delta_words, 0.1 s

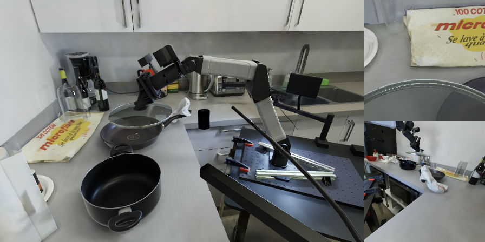R -159 278 701, -88 48 4, 4 0 100, 41. Camera 543, 0 45 89, 100 0 0

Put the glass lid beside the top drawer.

R right 20 up 18 away 84 tipaway 1 cw 9 tipleft 3 close 41
